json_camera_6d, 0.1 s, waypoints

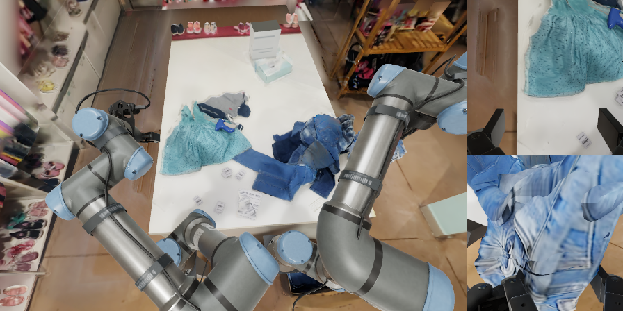R 538 -46 738, 1 51 86, 88 -41 23, 57. L -330 -54 808, 0 6 100, 100 -5 0, 87. Camera 1069, 0 -50 -86
{"right": {"position": [0.538, -0.046, 0.738], "rotation": [-0.468, -0.761, 0.448, 0.884, -0.406, 0.232], "gripper": 0.057}, "left": {"position": [-0.330, -0.054, 0.808], "rotation": [-0.055, -0.997, 0.061, 0.998, -0.055, 0.003], "gripper": 0.087}}

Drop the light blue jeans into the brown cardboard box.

{"right": {"position": [0.537, -0.046, 0.737], "rotation": [-0.468, -0.762, 0.447, 0.884, -0.405, 0.234], "gripper": 0.018}, "left": {"position": [-0.330, -0.054, 0.808], "rotation": [-0.055, -0.997, 0.061, 0.998, -0.055, 0.003], "gripper": 0.087}}
